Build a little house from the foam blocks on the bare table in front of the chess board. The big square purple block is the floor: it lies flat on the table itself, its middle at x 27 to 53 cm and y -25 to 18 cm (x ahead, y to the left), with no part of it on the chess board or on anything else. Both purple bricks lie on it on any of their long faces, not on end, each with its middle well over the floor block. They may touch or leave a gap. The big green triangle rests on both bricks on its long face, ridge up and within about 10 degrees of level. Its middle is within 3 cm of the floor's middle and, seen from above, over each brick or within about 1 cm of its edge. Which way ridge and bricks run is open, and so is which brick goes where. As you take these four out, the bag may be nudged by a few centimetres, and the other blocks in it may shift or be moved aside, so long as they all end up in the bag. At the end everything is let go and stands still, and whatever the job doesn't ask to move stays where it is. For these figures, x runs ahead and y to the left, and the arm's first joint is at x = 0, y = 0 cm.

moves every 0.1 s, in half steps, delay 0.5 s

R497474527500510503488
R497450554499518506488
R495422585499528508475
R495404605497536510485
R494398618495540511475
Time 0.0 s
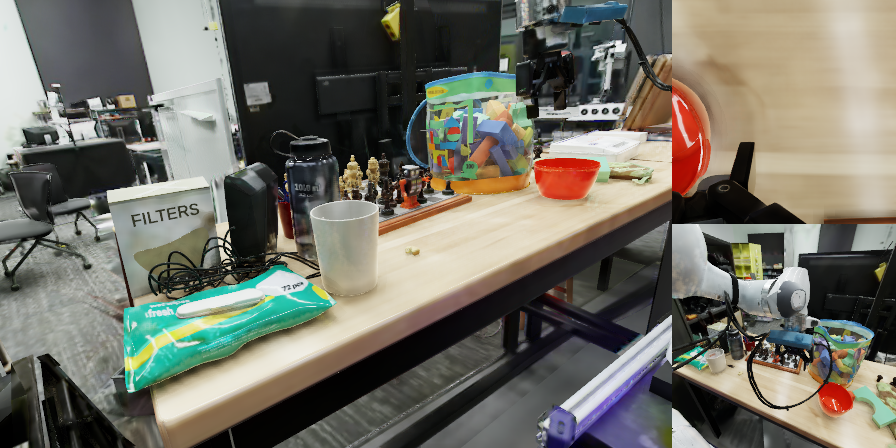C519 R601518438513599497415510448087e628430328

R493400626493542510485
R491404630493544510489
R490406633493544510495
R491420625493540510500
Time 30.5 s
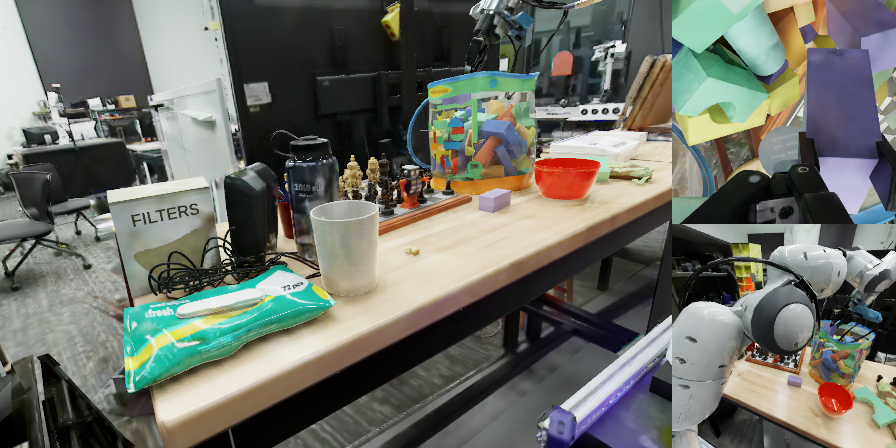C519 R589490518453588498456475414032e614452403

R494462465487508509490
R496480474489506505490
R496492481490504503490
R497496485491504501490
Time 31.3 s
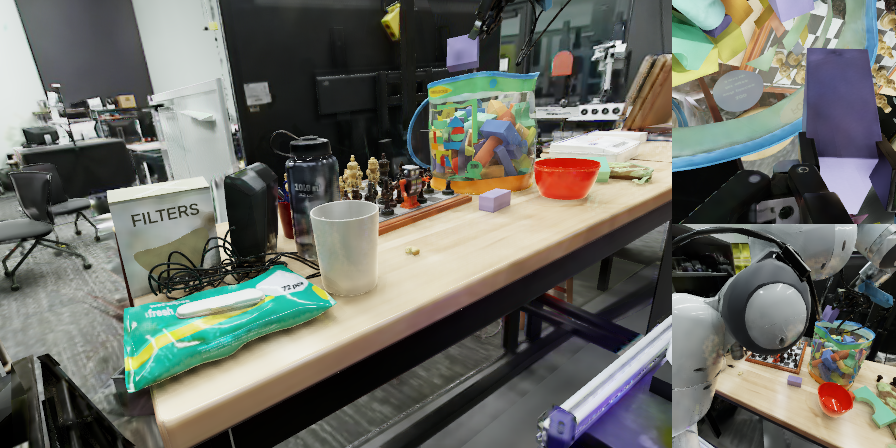C519 R589471511444583500452468419032e617446397

R503494498
hold
hold
hold
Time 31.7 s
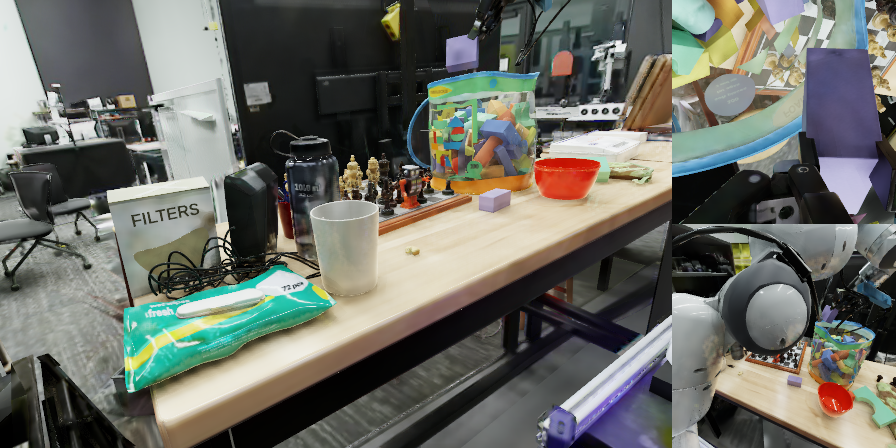C519 R589472509443582498452465420032e618446397

hold
hold
hold
hold
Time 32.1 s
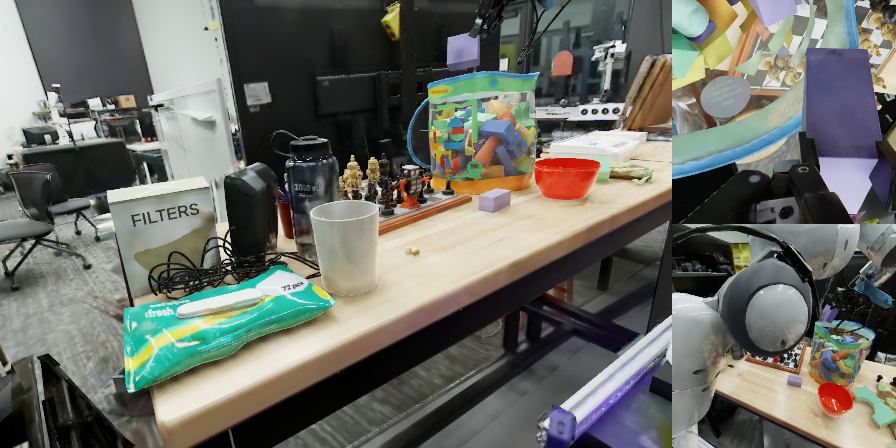C519 R589471509443582498451464420032e618446396

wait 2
R501504502
R501504502
R491496474494502502490
R480486448489502508490
R474482433487504509490
R468492415485504513490
R463506401483506517490
R460522390481506518490
R467522413486506518490
R466534419488508518490
R465544421490510517490
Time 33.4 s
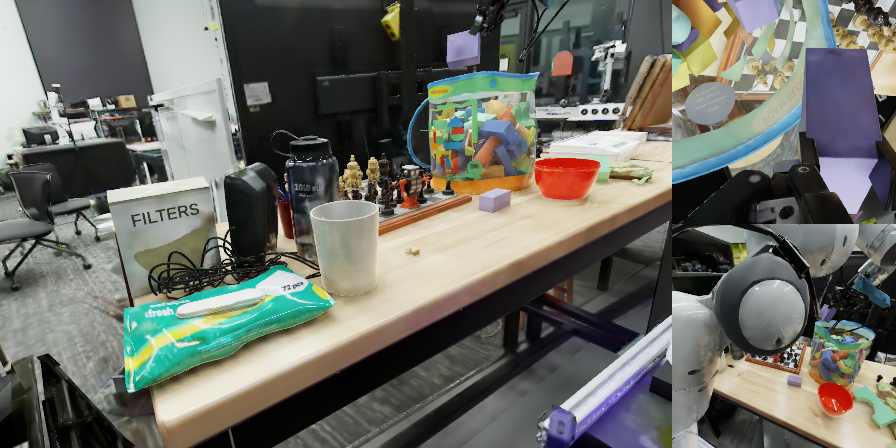C519 R587469504441581494451459423032e618443393

R463556415490510517490
R470546431493508515490
R470550428493508515490
R472554427495508516490
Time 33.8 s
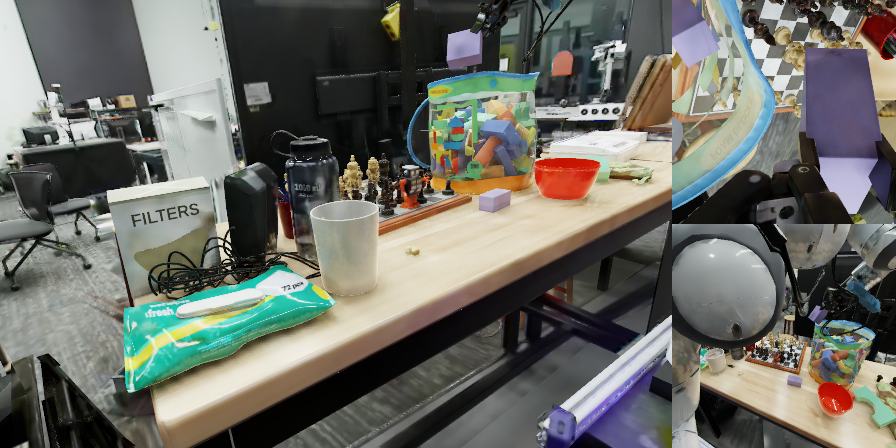C519 R584472492437577487453450427032e618438384

R471564422495508516490
R474552437498508514490
R476556436498506514490
R474558433499506516490
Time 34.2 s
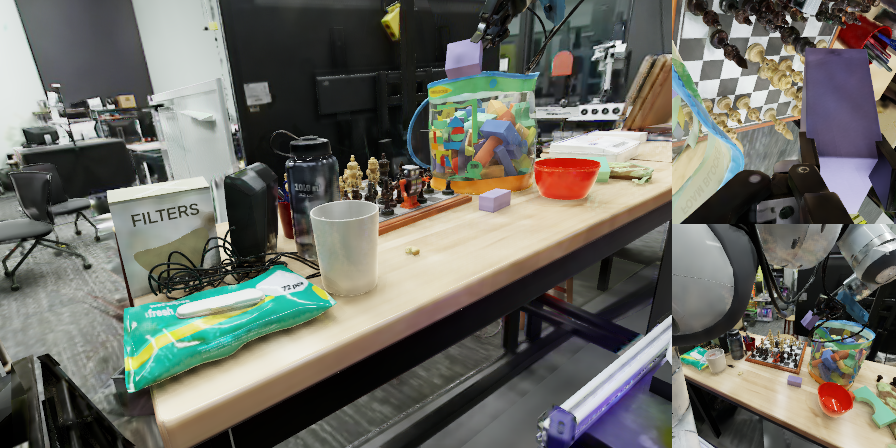C519 R581479483434573484454443432032e618434376

R474568427499506516490
R477554440502506513490
R477558438501508512490
R476560436499508513490
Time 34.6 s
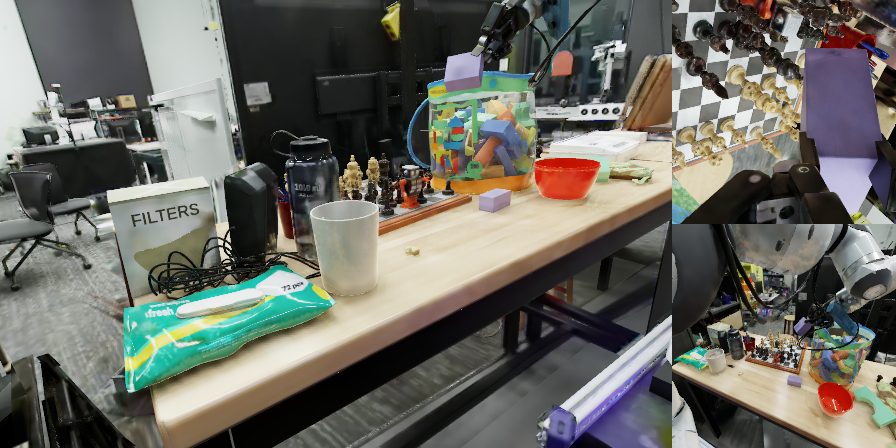C519 R579487474430569481455437437031e618431369

R474568430499508513490
R478556442501506512490
R479558441501506512490
R478560439501508512490
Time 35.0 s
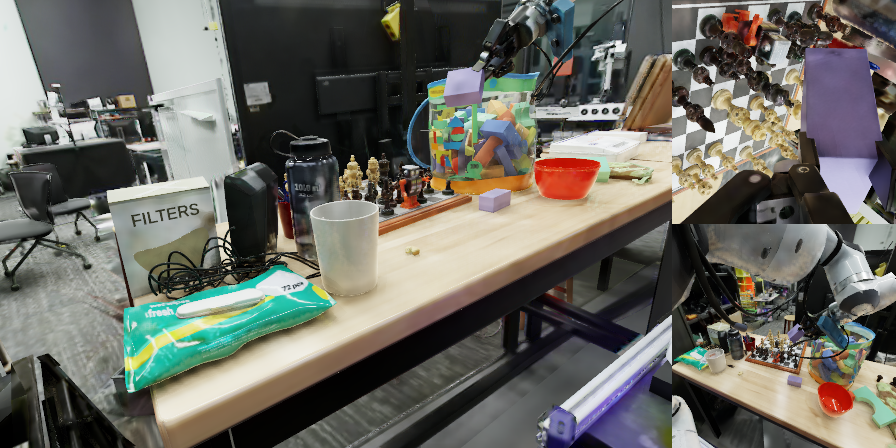C519 R577496467427565479457432440031e619430364

R476570433501508512490
R479556444501508509490
R479558441501508509490
R478560439501508509490
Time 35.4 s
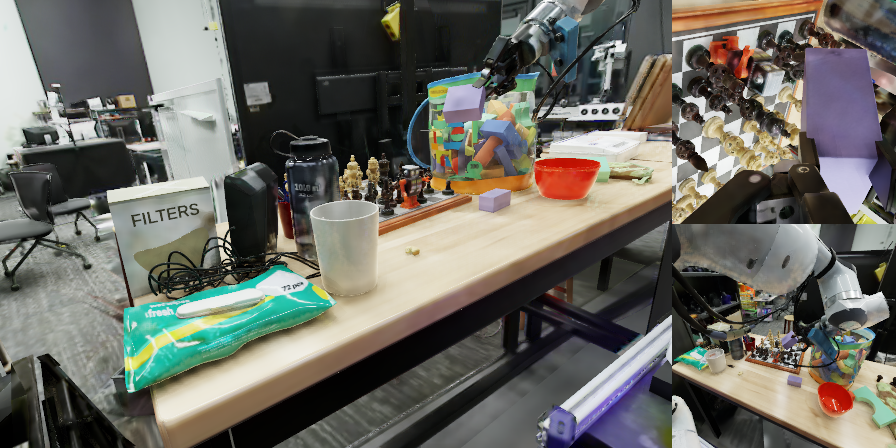C519 R575504459424561478458428444031e619429360

R478570432500508510490
R482556444501508509490
R482560444503508508490
R481562442503510508490
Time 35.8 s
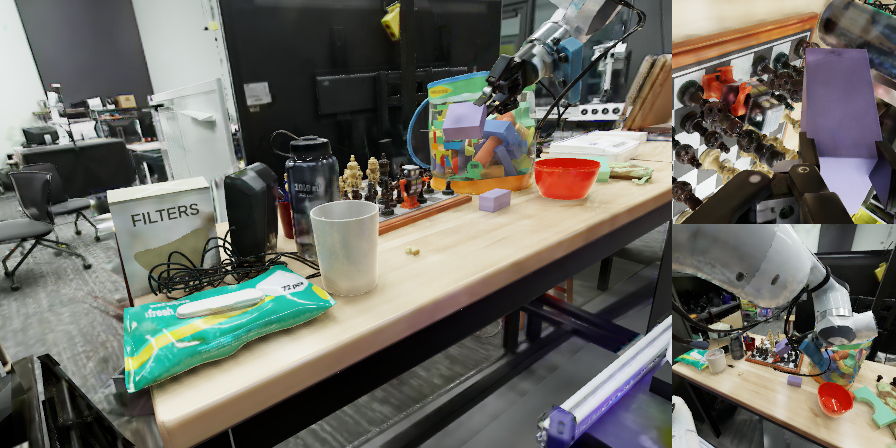C519 R573513452422558477460425448031e619429357

R480570435503510508490
R482556444505508506490
R483560443504508505490
R483564443504510505490
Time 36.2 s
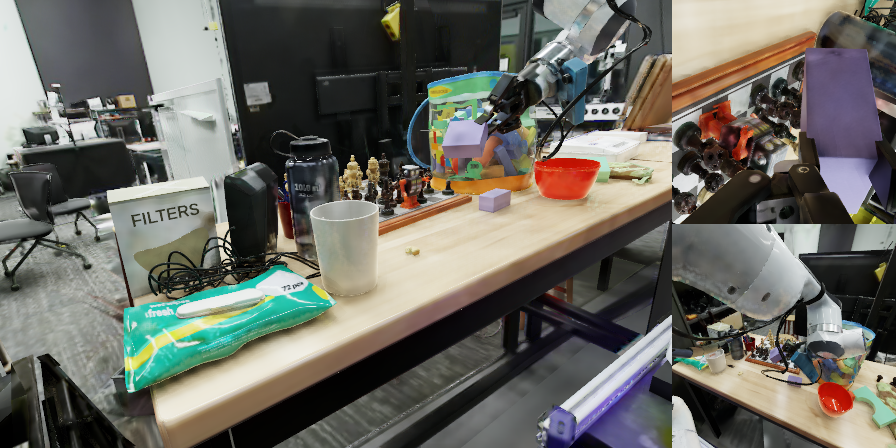C519 R571522444420555476461422451031e620428356

R483562446505510504490
R484568447505510504490
R486566453505508504490
R489554464506506501490
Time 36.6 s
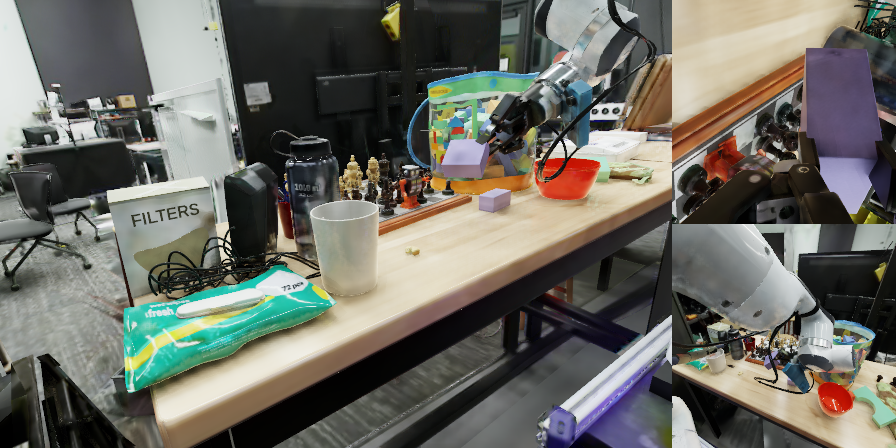C519 R569531437418552477462420454031e620428355

R491552474506506501490
R493552483506504501490
R493546487506504501490
R495546489
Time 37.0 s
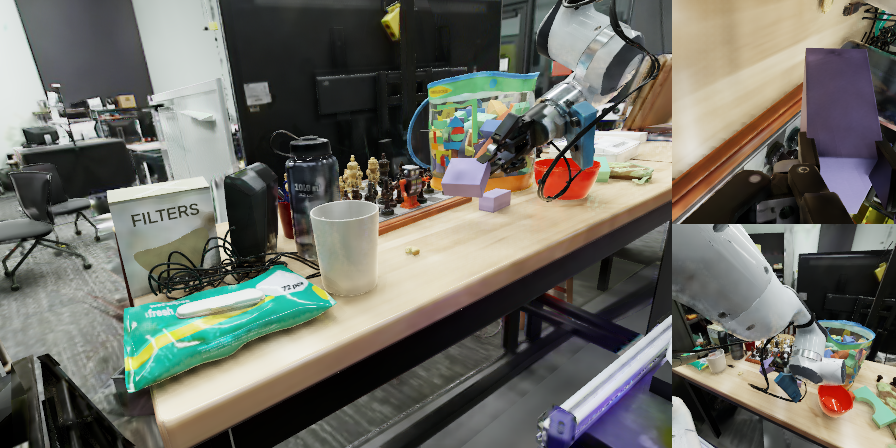C519 R568540431416550479462418456031e619428355

R496544491
R497540492
R495538494
R495536494
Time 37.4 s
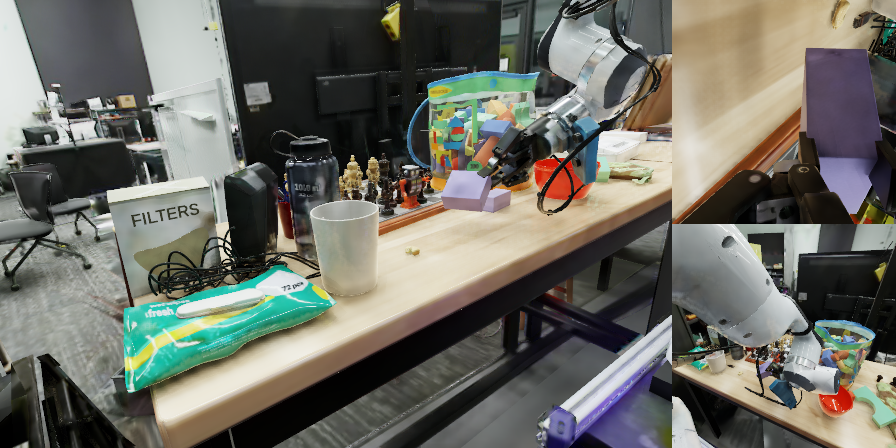C519 R567545428415549480463418456031e619428357

R495532494
R496532495
R496530495
R496526495
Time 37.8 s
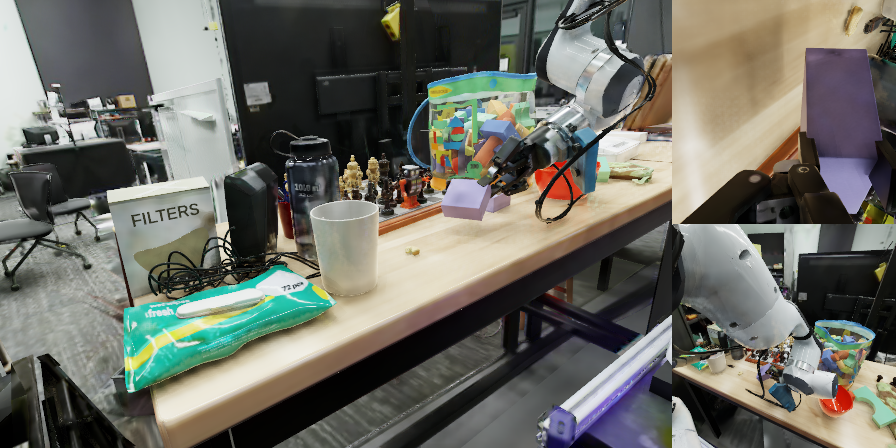C519 R567549428415549480463418456031e618429360

R496522495
R498518497
R498516497506502498490
R498512494
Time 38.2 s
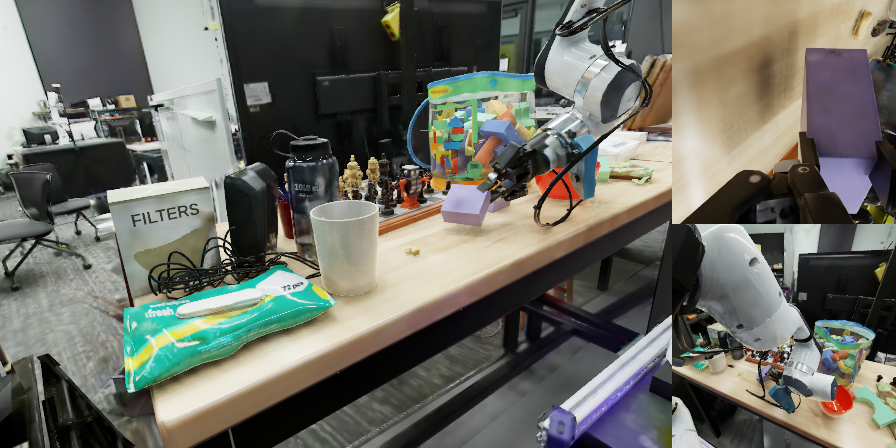C519 R567552427415549480463418456031e618429362

R498508494
R501504494
hold
hold
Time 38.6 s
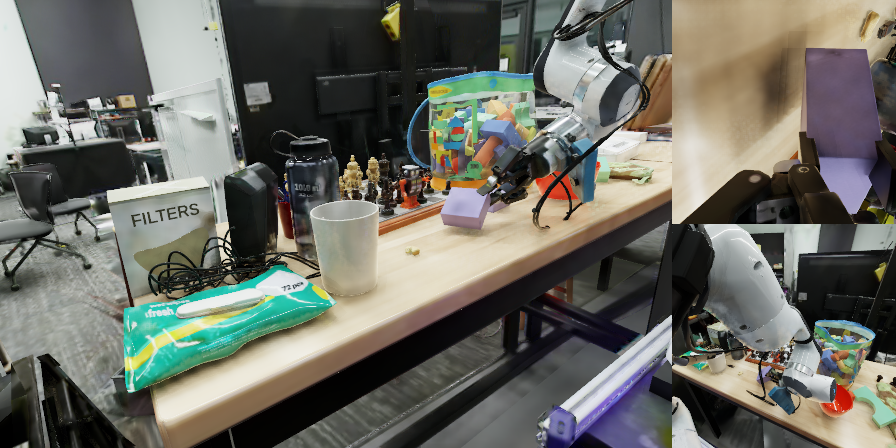C519 R567553428415550481462419455031e618430363

R501496502
R501494502
R500494500
R500494500
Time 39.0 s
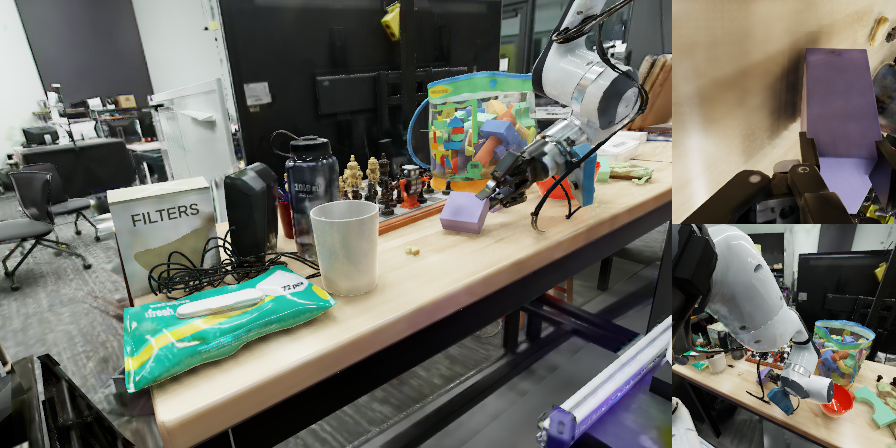C519 R566555427415550482462419455031e618430363

R500494500
R499496498
R499496498
hold
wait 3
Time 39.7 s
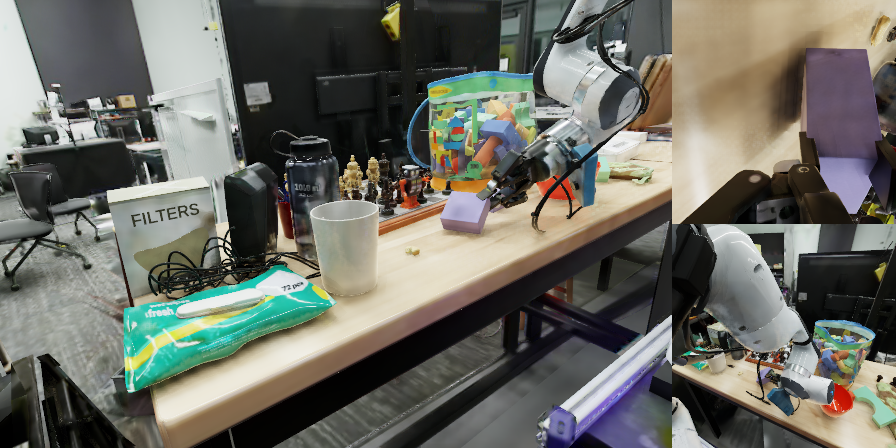C519 R567555427415550483462420454031e618430363

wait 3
R500500500497500500540
R500500500497500500540
R500500500497500500540
R500500500497500500540
R500500500497500500534
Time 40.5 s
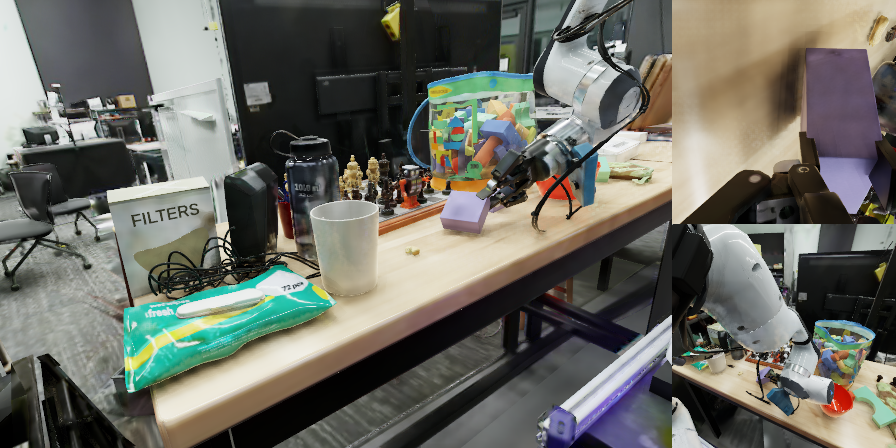C519 R566554427415550482462420454031e618430363

R500500500499500498525
R507500510500500500516
R516500518500500500506
R524488530498504494500
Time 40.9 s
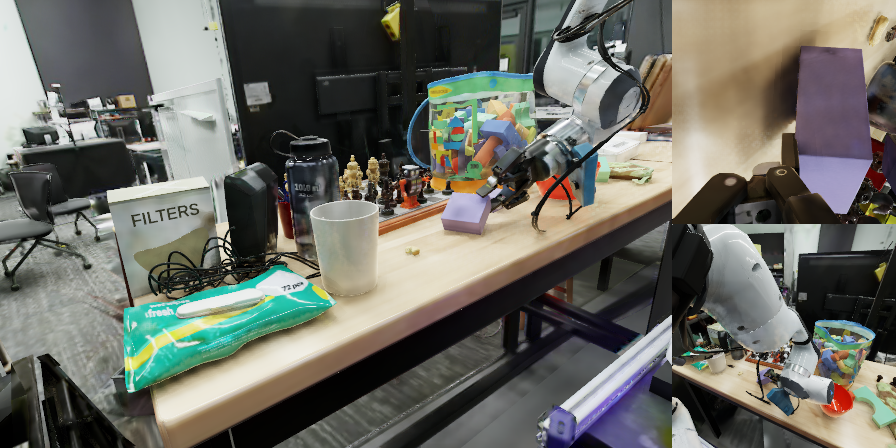C519 R566554427415550482462420455058e618430363

R531478539497506490500
R527456534495514479500
R523436528493520470500
R515420517492526461500
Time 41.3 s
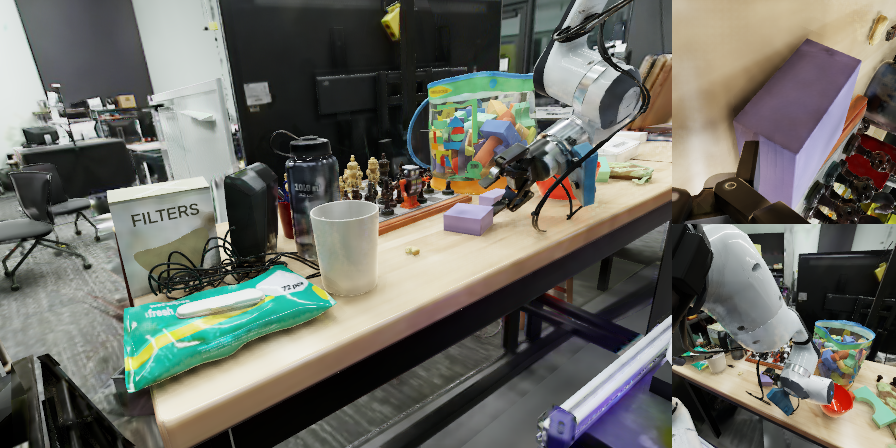C519 R567554427415550483461419455083e618429362

R506410505492530459500
R501410492491532457471
R501414484493534456471
R504424485492532459473
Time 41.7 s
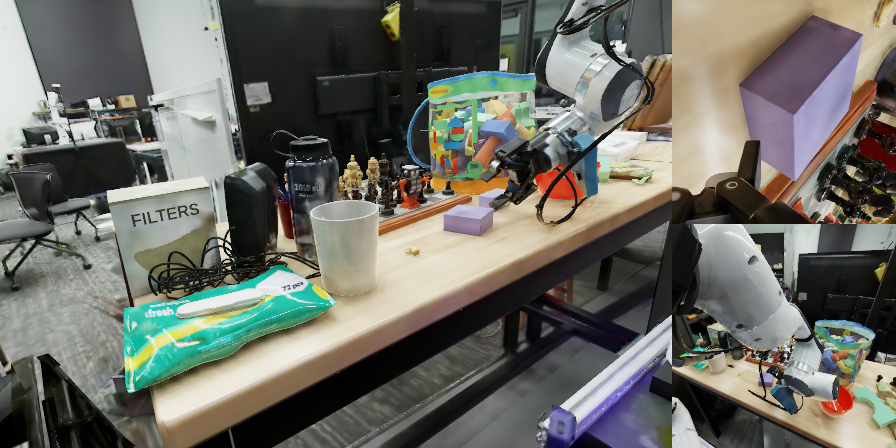C519 R570550432418555485453421461083e619429357

R507432485492532459484
R512444489493528463494
R514454492495526466500
R513464498496522471500
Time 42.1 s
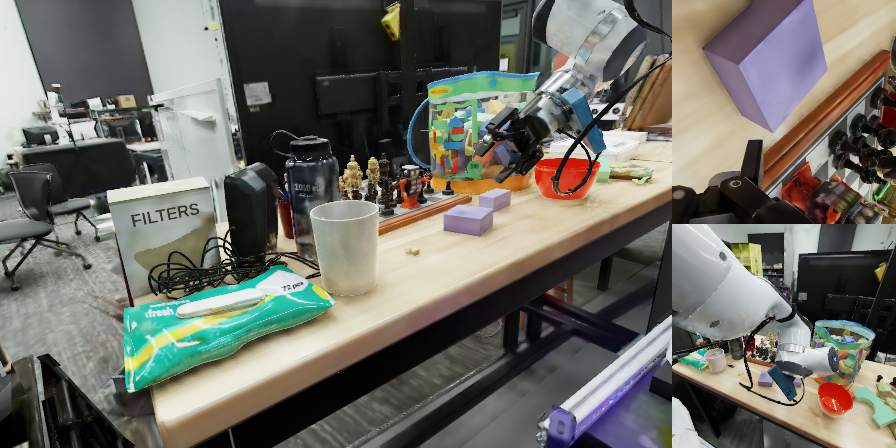C519 R570537434429570492434430474070e621428339

R513470501497518475500
R511484502497512482500
R511492505496506488500
R509500506497502492500
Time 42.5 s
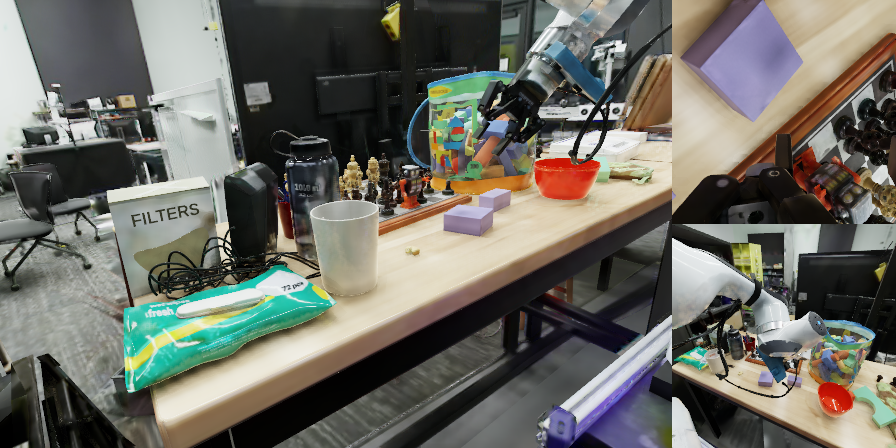C519 R569526432442581497420442487054e621431322

R509504506496500495500
R508504504
R506504505
R505504504
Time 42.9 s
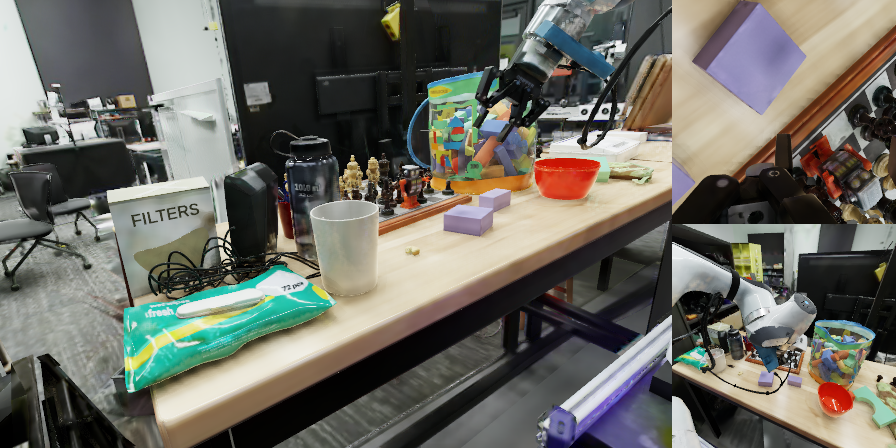C519 R569521431448586501414449494054e620433316

R501504504
R500504503
R500502503
hold
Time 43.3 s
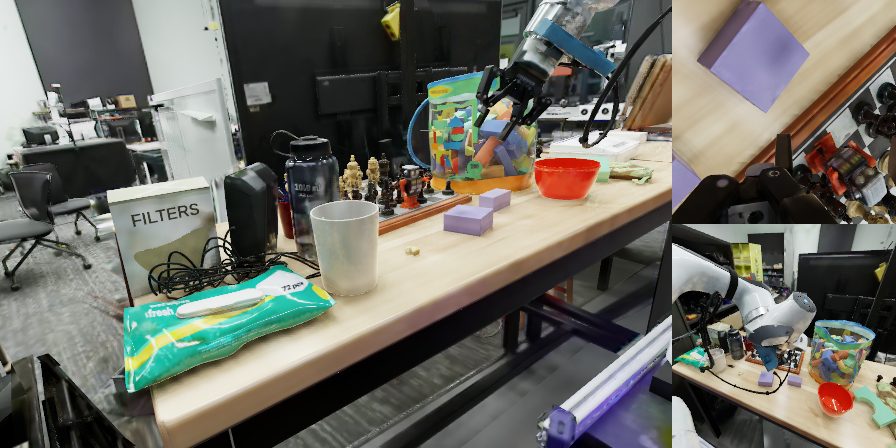C519 R570521431449586501414449495054e619433316

hold
hold
hold
hold
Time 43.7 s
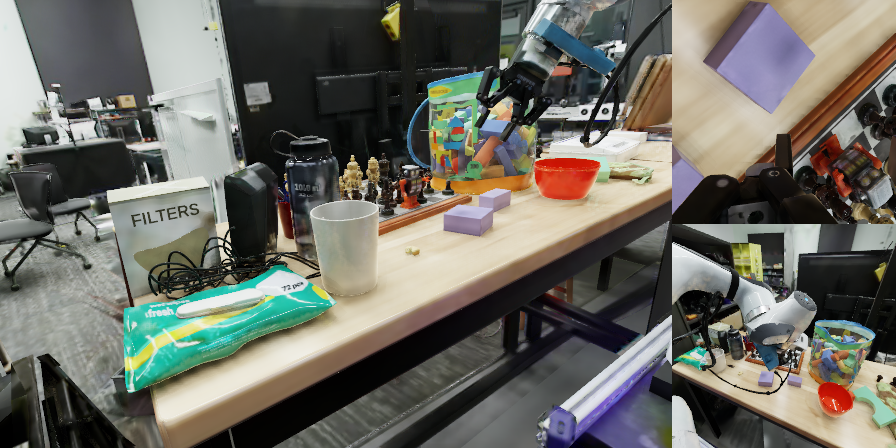C519 R570522432450587500413451495054e618433316

R510476527499504496500
R520452555497508490500
R529426588495512484500
R532414610492514481500
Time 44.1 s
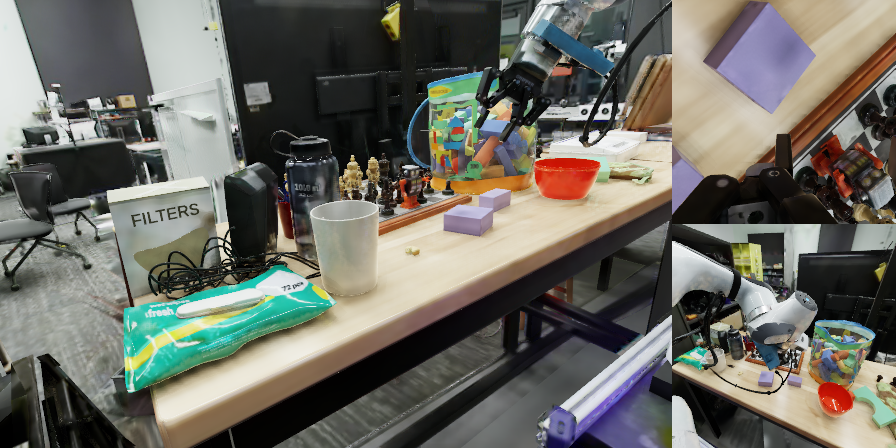C519 R570522432450587500413451495054e618432318

R532412623490514480500
R532414630489516481500
R530416634488516479500
R531418635488516479500
R531420638488516479500
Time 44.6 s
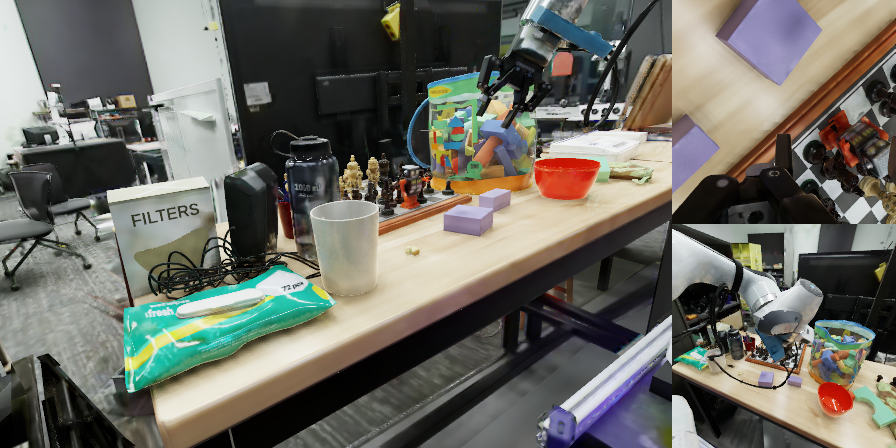C519 R575513440457590502410457499054e617431322

R529422642488516479500
R523434631489516481500
R517446623488514484500
R513456614489512485500
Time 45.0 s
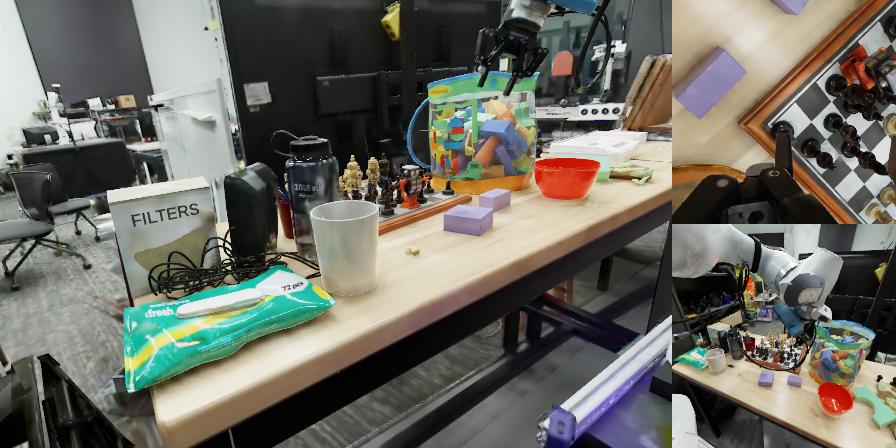C519 R582499458467594501406467508054e615428337

R505470585493508490500
R502480585493510490500
R502486588495510489500
R502486595493510487500
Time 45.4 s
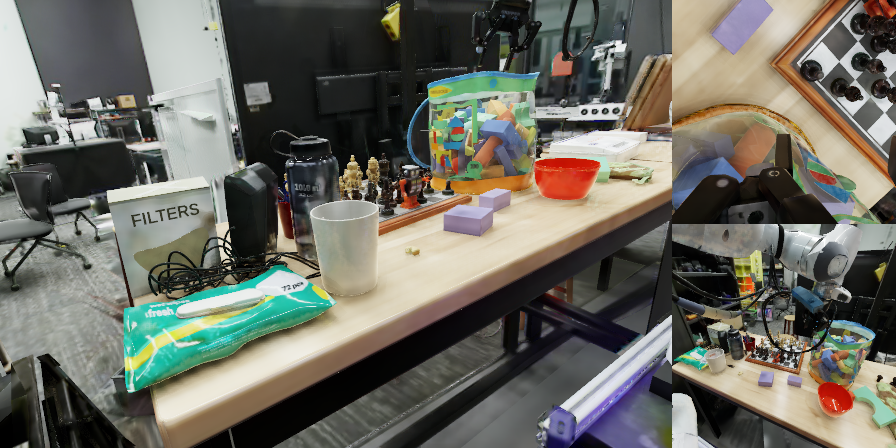C519 R588489475478597499404478517054e615428354

R497490581496508491500
R491502576495508494500
R485508565496506495500
R482510557496506495500
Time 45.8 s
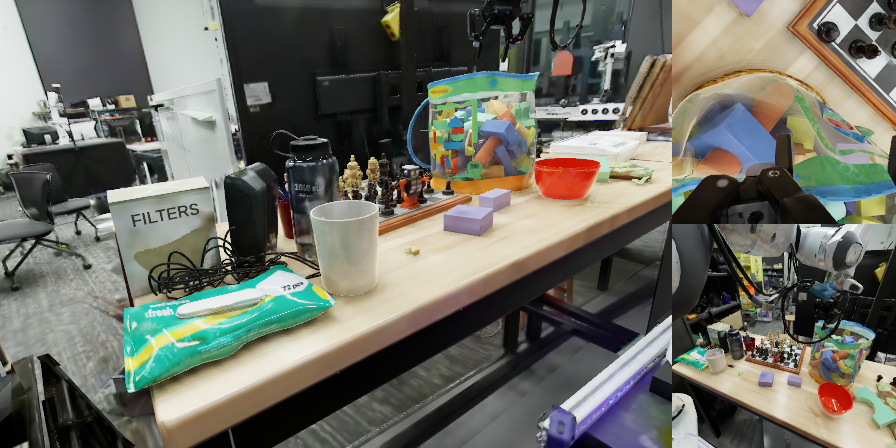C519 R591486487484599497404485522054e615432369

R481510548498504494500
R479508542
R479506535499502496500
R478504531
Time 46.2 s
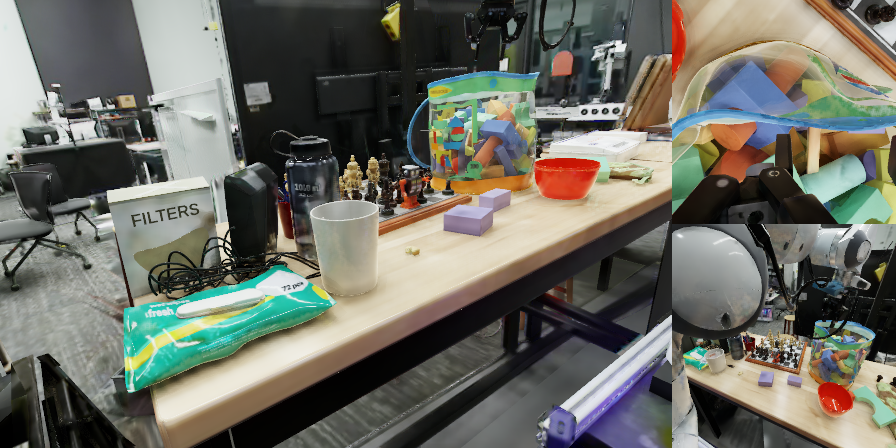C519 R594486497489599495404490527054e615436381

R478504528
R479504525500502497500
R479504525
R478502518
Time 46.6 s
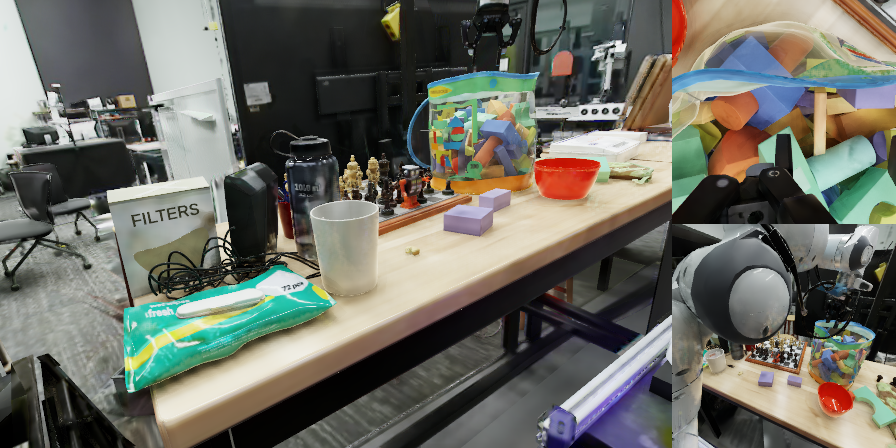C519 R595488502491599494405493529054e614440388

R478500514
R477500509
R477498506
R478498504
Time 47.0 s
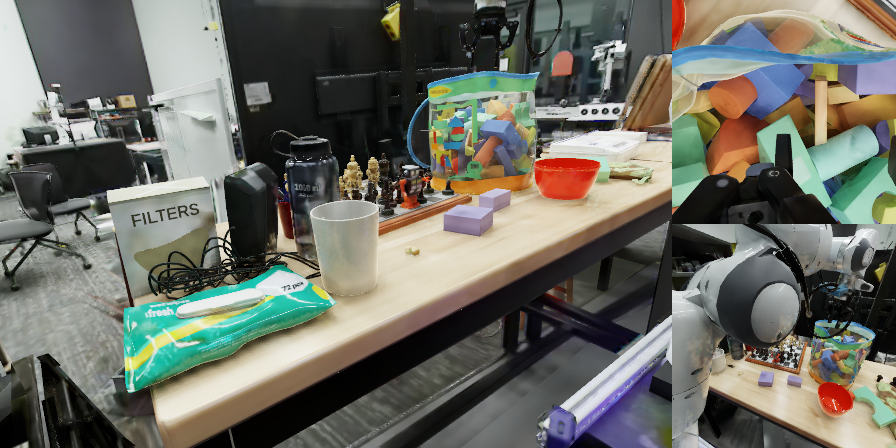C519 R595489506492599493405495531054e614443392

R478498504
R480500502
R488500501
hold
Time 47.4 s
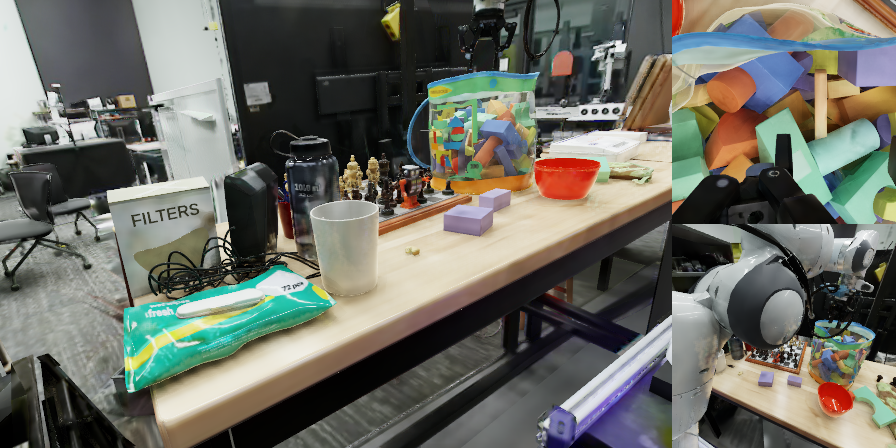C519 R595489507493600493405495531054e614444394

hold
R506500501
hold
hold
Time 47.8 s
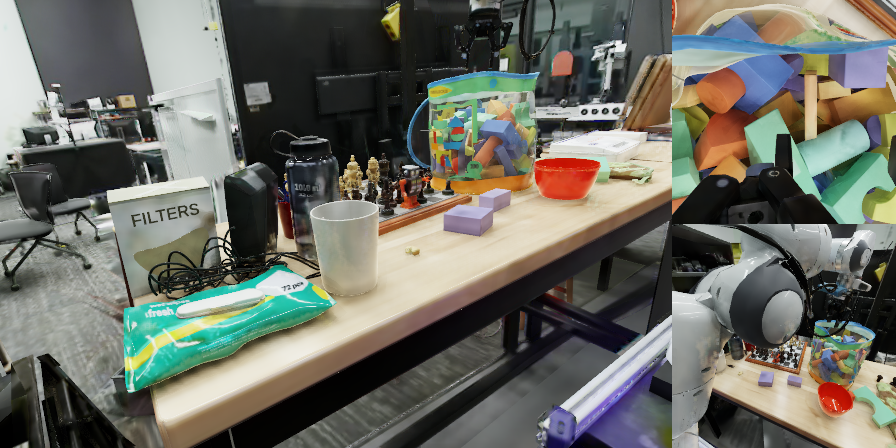C519 R592489507493600494405495531054e613444394

hold
hold
R487528502492500506500
R476556505484500509500
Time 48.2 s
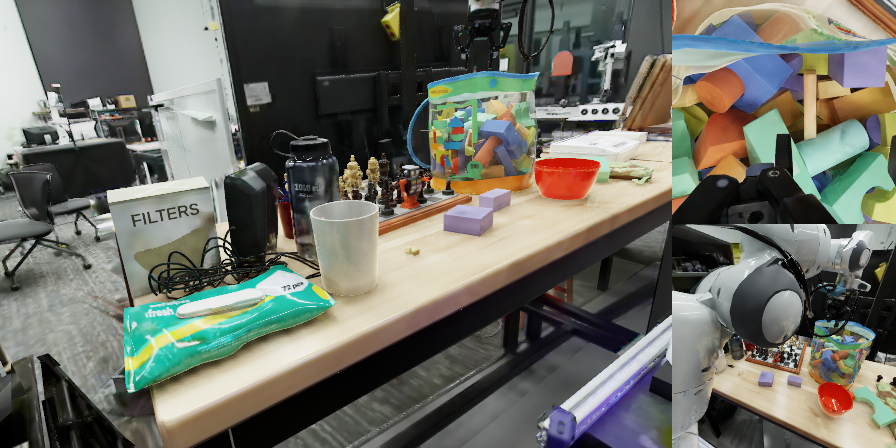C519 R592489507493600494405495531054e613445395

R470572509479500512500
R462584513477502516500
R457588516477502519500
R456578514478502518500
R455572513480502517500
R451566511481502514500
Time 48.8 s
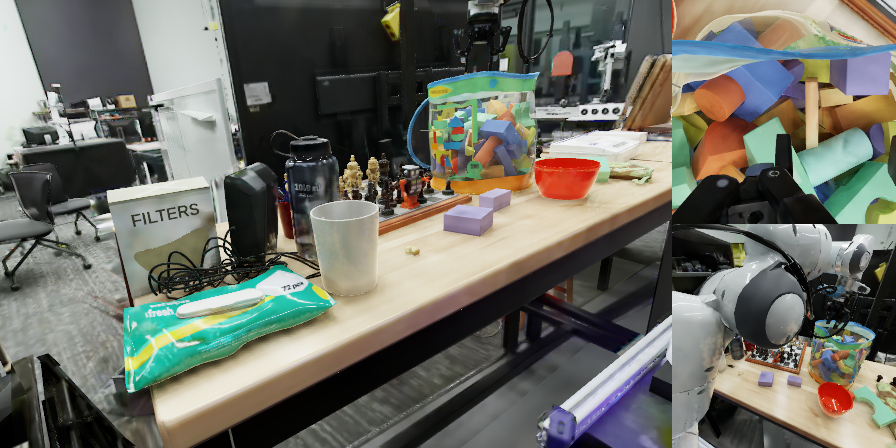C519 R591494507492599488405496531054e613447397

R453556507484502512500
R458550503490502510500
R467540499495502506500
R475530493497504507500
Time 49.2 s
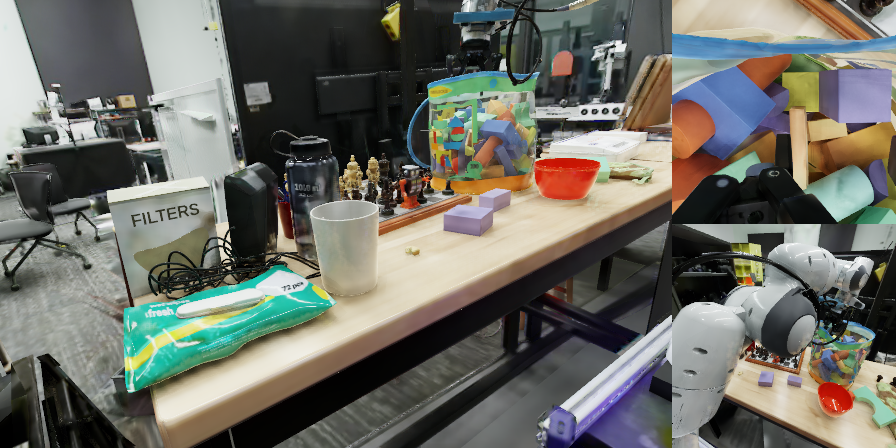C519 R586508508485596477405493531054e612455405

R483522493501504504500
R484520492502504506500
R486518491502504506500
R486514488502504506500
